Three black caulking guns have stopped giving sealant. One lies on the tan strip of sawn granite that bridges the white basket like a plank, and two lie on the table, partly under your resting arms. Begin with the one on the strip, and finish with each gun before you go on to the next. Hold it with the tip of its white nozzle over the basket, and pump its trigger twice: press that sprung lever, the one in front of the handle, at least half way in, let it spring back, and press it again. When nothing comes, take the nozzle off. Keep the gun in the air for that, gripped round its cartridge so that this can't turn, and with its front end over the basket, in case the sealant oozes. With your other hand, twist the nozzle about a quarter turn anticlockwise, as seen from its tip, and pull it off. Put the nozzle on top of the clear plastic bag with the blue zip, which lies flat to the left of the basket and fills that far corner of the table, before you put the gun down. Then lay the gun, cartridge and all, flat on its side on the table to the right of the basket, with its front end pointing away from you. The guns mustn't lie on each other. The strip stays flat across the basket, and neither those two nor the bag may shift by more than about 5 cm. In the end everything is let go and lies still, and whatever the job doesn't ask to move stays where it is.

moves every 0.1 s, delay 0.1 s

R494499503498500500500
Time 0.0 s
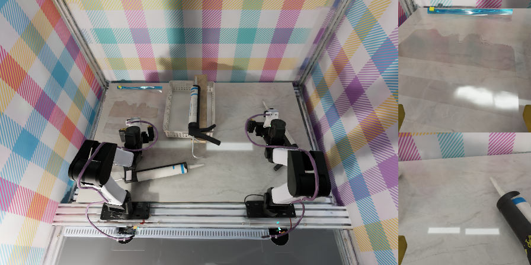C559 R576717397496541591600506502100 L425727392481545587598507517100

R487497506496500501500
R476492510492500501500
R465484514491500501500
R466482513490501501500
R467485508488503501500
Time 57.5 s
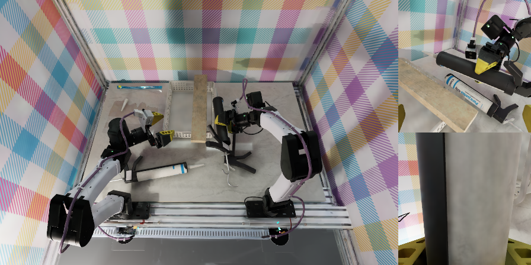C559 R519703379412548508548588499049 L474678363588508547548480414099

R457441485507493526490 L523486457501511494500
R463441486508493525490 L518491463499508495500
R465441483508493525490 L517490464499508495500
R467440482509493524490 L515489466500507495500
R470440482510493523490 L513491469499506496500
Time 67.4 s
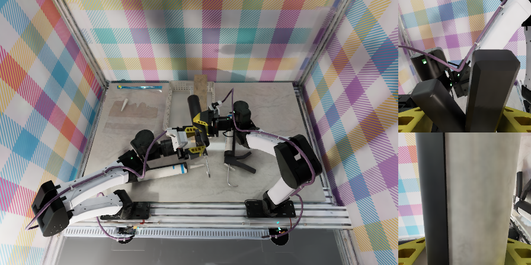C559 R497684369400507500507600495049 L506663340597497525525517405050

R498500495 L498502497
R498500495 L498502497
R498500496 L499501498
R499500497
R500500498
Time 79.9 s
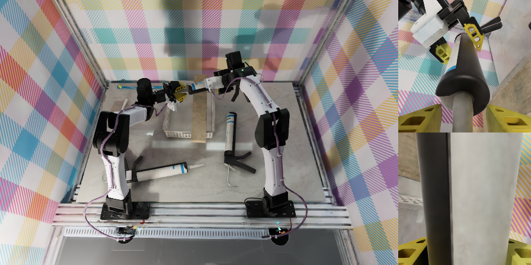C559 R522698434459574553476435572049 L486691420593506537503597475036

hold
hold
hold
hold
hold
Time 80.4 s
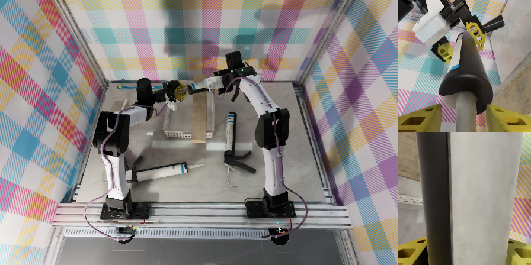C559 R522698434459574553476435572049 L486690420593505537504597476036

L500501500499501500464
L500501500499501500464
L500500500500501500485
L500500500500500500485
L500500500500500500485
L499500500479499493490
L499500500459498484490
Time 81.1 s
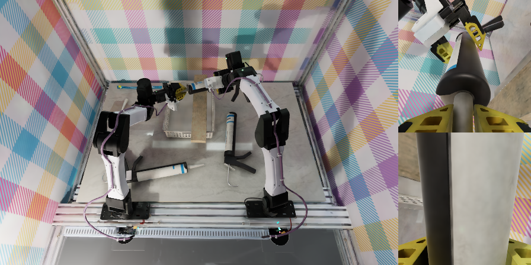C559 R522698435459574553476435572049 L486691420593506537505596474016

L499500500441497478490
L499500500432497474490
L499499500428497472490
L499499501425496471490
L499499501425496471490
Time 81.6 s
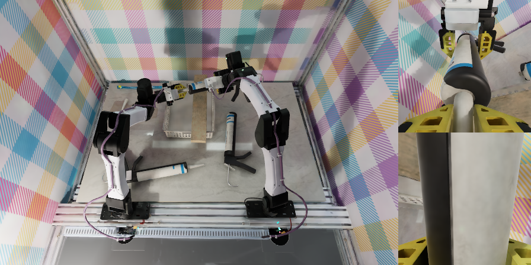C559 R522698435459574553476435572049 L486691420593506537527556422016

L499498501425496471490
L499498501425496471490
L498498501425496471490
L498498501446497479490
R498499499 L497498501466498487490
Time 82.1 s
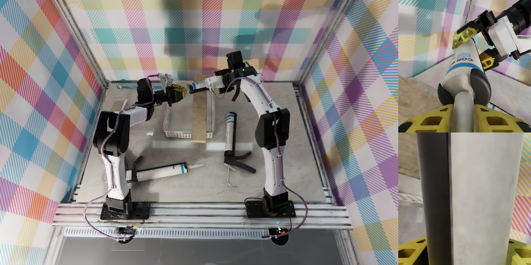C559 R523697435460574554477435572049 L486691421593506536535458416016

R497499498 L496498501483499494490
R497499498 L495498500492499497490
R497499498 L492498499496500499490
R497499498 L490498498
R497499498 L486497495
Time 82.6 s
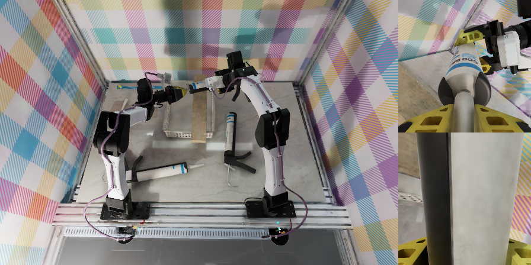C559 R523697435460574554477435572049 L486691421593506535533445423016

R498499499 L480497492
L476497491
L475497491
L476495491
R500498501 L480490490
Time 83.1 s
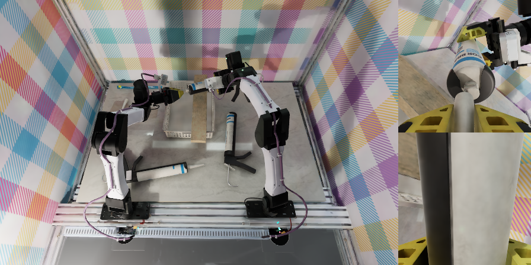C559 R522698434460575553476435572049 L480694420593507535533442425016

R500498501 L486485488
R501498501 L490482488504501500490
R501498502 L490482487504501500490
R501498502 L488484487504501500490
R501498501 L488485487504502500490
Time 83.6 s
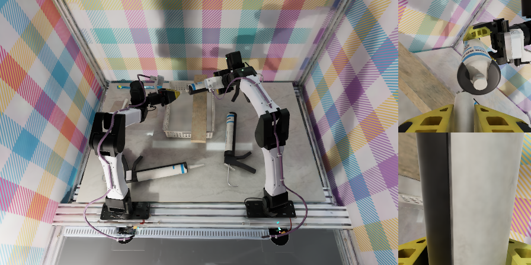C559 R522698434459575553476435572049 L478694419593508536534442426016

R501498501 L489484489504502500490
R501498501 L492483489504502500490
R501498501 L495483489505502500490
R501498501 L495483489505502500490
R500498501 L495484489504501500490
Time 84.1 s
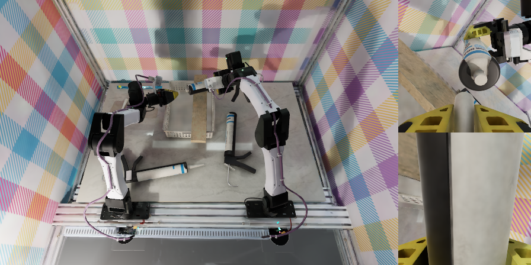C559 R522698434459575553476435572049 L476695419593508536533441426016

R501498501 L495484489504501500490
R501498501 L496485492505501500490
R501498501 L497489496504501500490
R500498501 L499498498
L499502499
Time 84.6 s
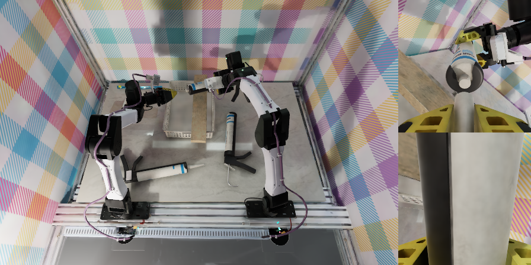C559 R522698434459575553476435572049 L475690416593506535532443424016

L500502500
hold
hold
hold
R504498500500502501490 L497502502501499501490
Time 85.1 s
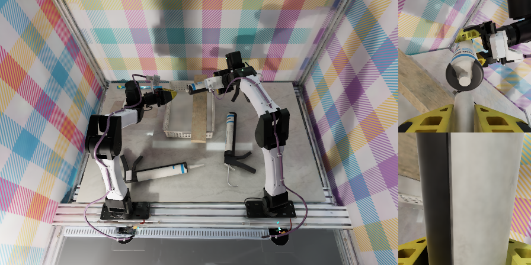C559 R522698434459574553476435572049 L475690416593506535532444424016

R508497499499503501490 L494505504501498502490
R516495496497507501490 L486511507501495503490
R522493493496510501490 L479517509501493505490
R532490489494514501490 L473523511500491506490
R539489484492516501490 L471527512499490508490
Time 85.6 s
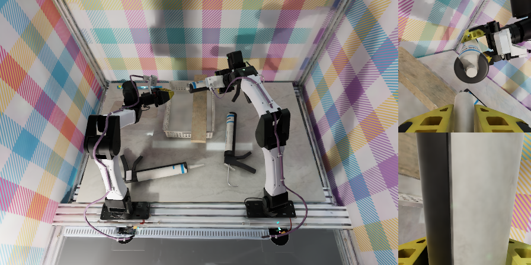C559 R525696435460574554482436574049 L469692418592507539537450422016

R543493480490519500490 L471530513498490508490
R545499479488520500490 L471532513498490509490
R544507477487521500490 L471534512497489509490
R543513477485521500490 L471537512497489509490
R542516476485521500490 L470539512496489509490
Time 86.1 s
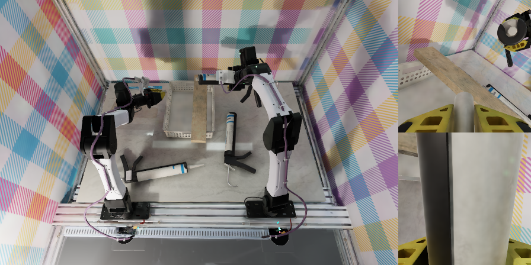C559 R539689430468576556501441581049 L458697421586513550550458424016

R542515476485521500490 L470539512496489509490
R541516475486521500490 L470542512495489509490
R541516475486521500490 L470545512494489509490
R540518475486521500490 L469547512493489509490
R539521475485521500490 L468548511493489509490
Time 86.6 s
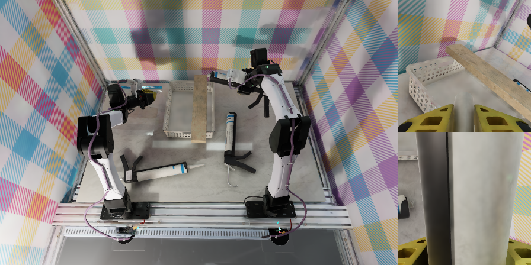C559 R550689426476580555520449584049 L447701425579518559562467428016

R538524474484521500490 L468546511494489509490
R538526472484521501490 L468545511494489509490
R538527471484521501490 L468545510494489509490
R538527470484521501490 L468544510494489509490
R537526470484521501490 L467543510494489509490
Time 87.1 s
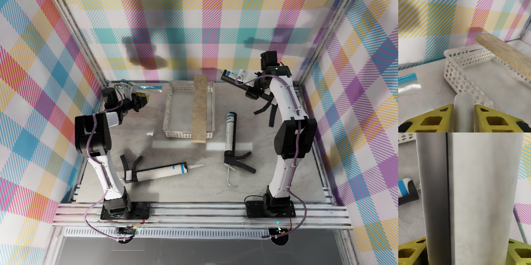C559 R563692421485585550544460581049 L434711428567526569574477437016

R536526469484521501490 L467542510495489509490
R536528467484521501490 L466541510495489509490
R536530466483521501490 L466540510495490509490
R536531465483521502490 L466538511496490510490
R535531464483521502490 L465536512496490510490
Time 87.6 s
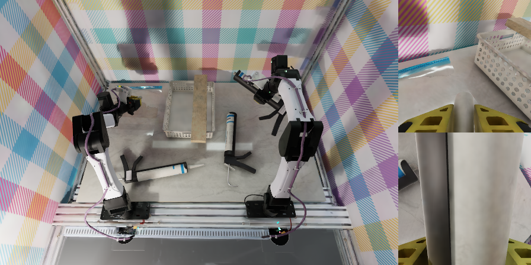C559 R574696416490588546561469573049 L423719430557532576582485445016

R534532463483521502490 L465534512497489510490
R533531462483521502490 L465533512497489510490
R533532462483521502490 L466533511497490509490
R533533461483521502490 L468531512498491509490
R533534460483521502490 L475529510498493507490
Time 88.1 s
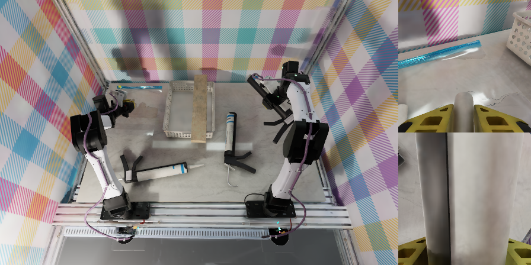C559 R587702410496592539580479557049 L410728433543538582589495455016

R532535460483521503490 L482529508499494505490
R531536461484521503490 L489529507499496503490
R530536461484521503490 L493530507499497502490
R530537462485521503490 L494528506499497501490
R529537463486521503490 L495525506
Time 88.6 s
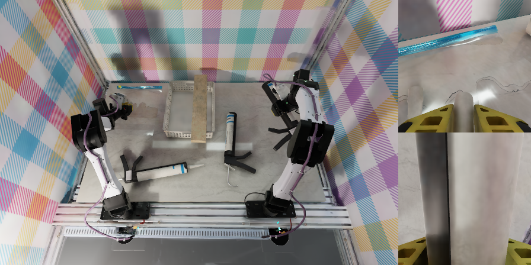C559 R599709402499595531592489537049 L407735433540540582591498457016

R529538463486521503490 L495519506
R528539463486521504490 L496515505
R526539463486520504490 L496513505499498501523
R523541463485519504490 L496513504499498501523
R519544463485517505490 L496514504498498500519
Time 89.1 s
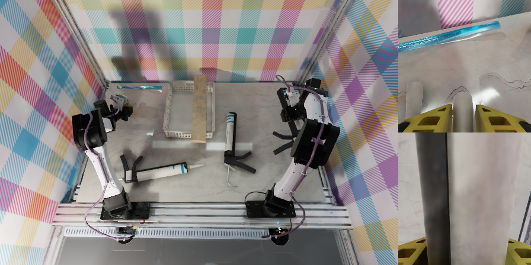C559 R611716397502596528599493514049 L407736434539540583591500458037

R516547463484516505490 L496514504
R509551465484512505490 L497504503
R504554468484509505490 L498490502
R498557471485506505490 L499471502
R496560472485504504490 L499457501
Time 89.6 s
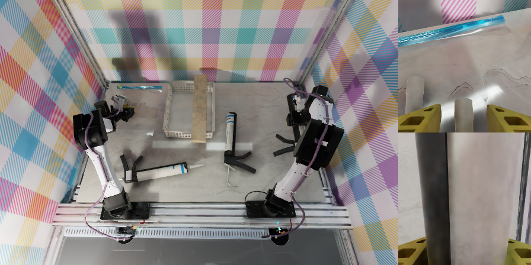C559 R617722394504596527600495501049 L406739435538541583591499459037

R496557472484504504490 L500450501
R496556473484503504490 L500440502
R496556473485503504490 L500439501
R495551472485503504490 L501455499
R494550469485502504490 L501471497
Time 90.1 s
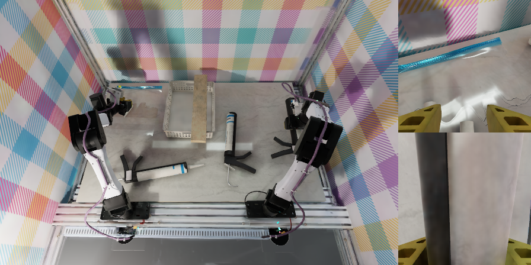C559 R617731394504596527600496500049 L405723436537540584591501459037

R494549469484502504490 L502485496
R494545469485502504530 L502491495497500499500
R493542469484502504530 L502489496
R493539467484502504527 L501487497
R491540463482502505500 L501486498
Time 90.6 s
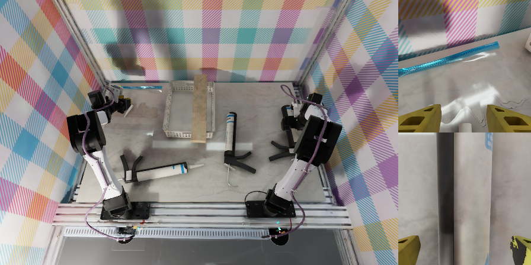C559 R618733396505595530600494500077 L406722435538542583591499459037

R490541461481502506500 L500486499
R489541460480502506500 L500491500
R489540461481502506500 L500497501
R490525465483502505500
R493503472488501504500
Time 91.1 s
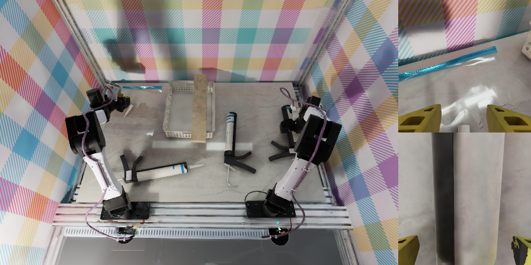C559 R617741391502598521600498499078 L406718435537541583591499459037

R496477481493501502500
R498465486496500501500 L500502500
R499456490 L500502500
R500455495 L500502500
R500459496 L500502500
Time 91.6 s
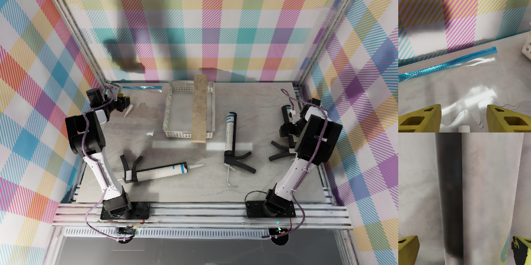C559 R616736386500599514600500498078 L406718435537541583591499459037

R499465495 L500502500
R499468494 L500502500
R499469495
R500469496
R500469497502499498500
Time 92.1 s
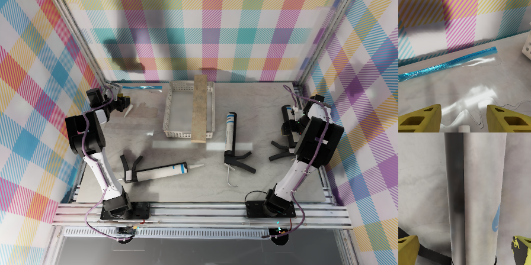C559 R616731384499599513600501497078 L406718435537541583591499459037

R500470497502499498500 L500502500
R500470497502499498500
R501472498502499498500
R501475499502499498500
R501477499502499498500
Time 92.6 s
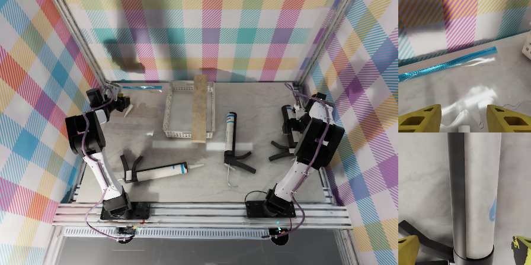C559 R616728384499599513600501497078 L406718435537541583591499459037

R500479499502498498500
R500479499503498498500
R501479499503498498500
R501479500503498498500
R501482500503498498500
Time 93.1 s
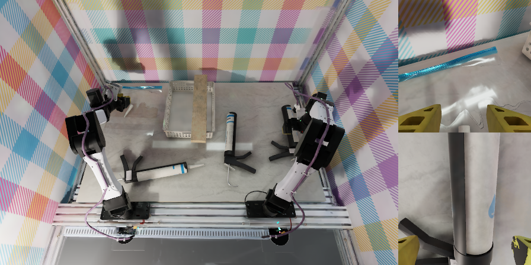C559 R616725384500599514600500497078 L406718435537541583591499459037

R500489500
R499497498
R499501499
R500502500
R500502501
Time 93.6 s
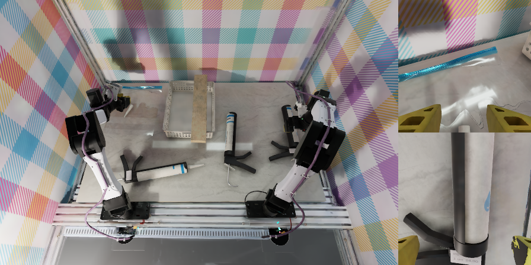C559 R616722383501599515600499499078 L406718435537541583591499459037

R500502501
R500502501
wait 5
L504502495498501501540
L507502489497502503540
L514502476493505507533
L521503463490508510514
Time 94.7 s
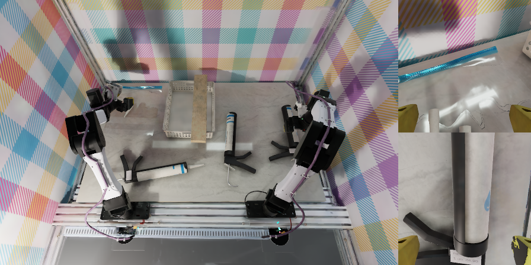C559 R616722383501599515600499499078 L406720434538543582591501458083

L521498463490507510507
L524491461491509511500
L527493458490510512500
L529499454488510512500
L529501450486511512500
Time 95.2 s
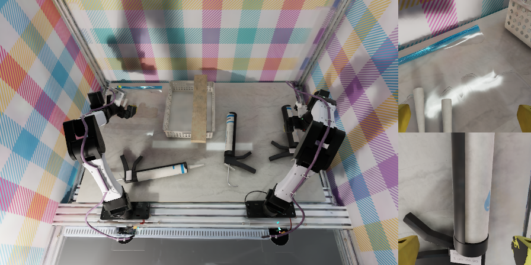C559 R616722383501599515600499499078 L412719422538556574585509449090

L528502448486511513500
L526503448486511512500
L526503445485511512500
L526503444485511512500
L524504445485511512500
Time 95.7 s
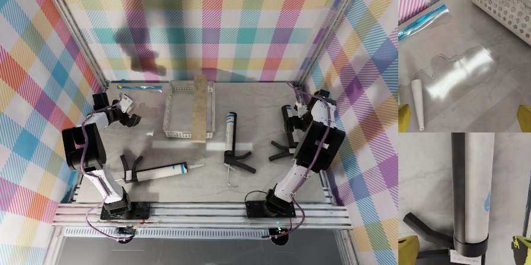C559 R616722383501599515600499499078 L421719408537569562576515437090

L524504442485511512500
L522504441484511513500
L521504442484510512500
L520503441484510513500
L519504438484511513500
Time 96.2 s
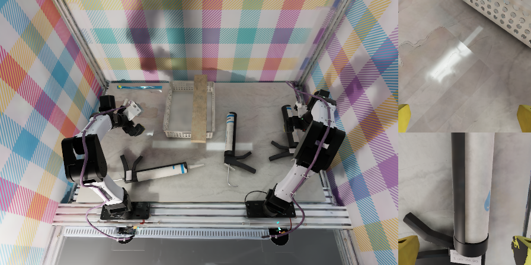C559 R616722383501599515600499499078 L428719394533581548565518426090

L517505439484510513500
L516505437484510513500
L515505435483510513500
L514505436483510513500
L513504435483510513500
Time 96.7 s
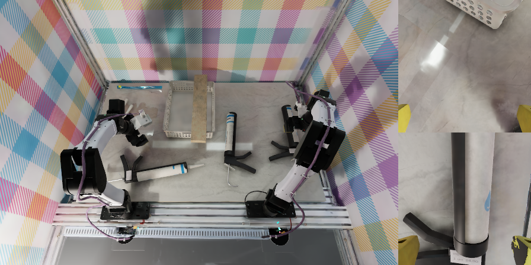C559 R616722383501599515600499499078 L436719378525590535551518416090

L511505433483510513500
L509505433483509513500
L507504432483510513500
L506504431482510514500
L504505432482509513500
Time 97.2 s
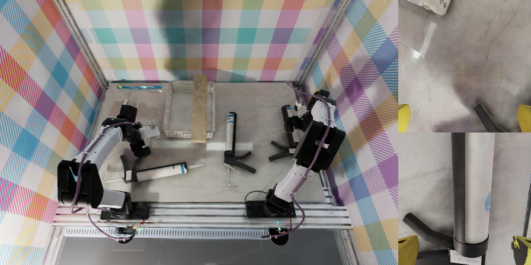C559 R616722383501599515600499499078 L442719363517596521536514408090

L500504435483508513500
L495503441485505512500
L492502447487504511500
L491502453488502510500
L491502457488501509500
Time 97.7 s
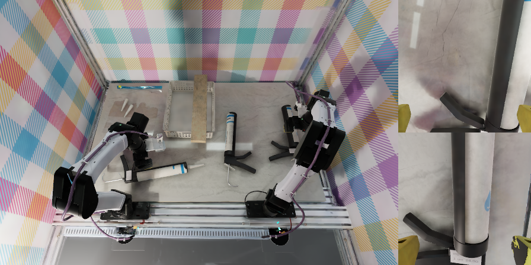C559 R616722383501599515600499499078 L446719350509599511524509403090

L491502461489501508500
L490501466490500507500
L489500467491500507500
L489500467492500507500
L490500466492501507500
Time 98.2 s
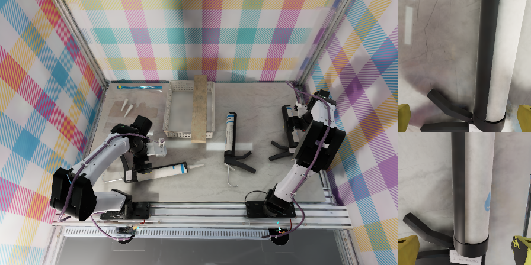C559 R616722383501599515600499499078 L446719346505600507521506402090

L489500465491501507500
L489500468491500507500
L488501471492499506500
L488500473492499506500
L488500474493499505500
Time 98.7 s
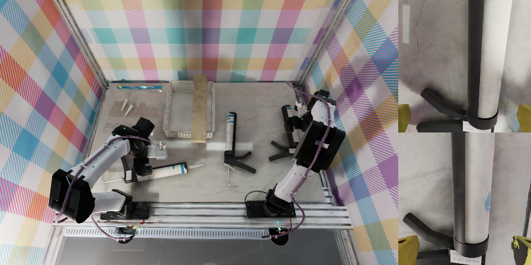C559 R616722383501599515600499499078 L447719343503600506519505402090

L489500475493499505500
L489500476493499505500
L490500478493499504500
L492501482494499504500
L494501487495499503500
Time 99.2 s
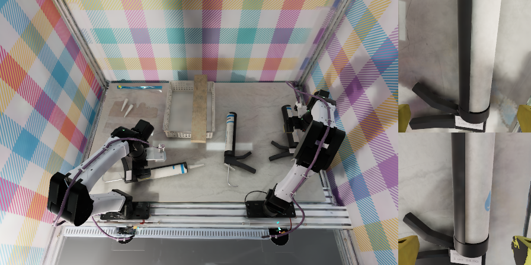C559 R616722383501599515600499499078 L445719339501600502519502402090

L496501492497500502500
L498500497
hold
hold
hold
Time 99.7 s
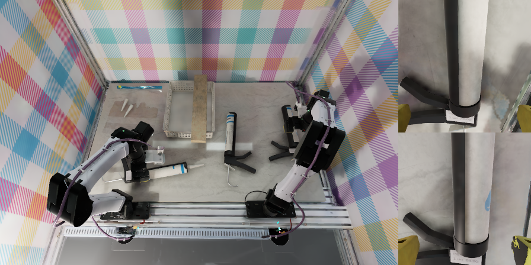C559 R616722383501599515600499499078 L444719337499600499520499402090

hold
L500509499502500500494
L500518496503500500494
L501531498503500500500
L504538506505500499500
L506543514506500498500
L507545517506500497500
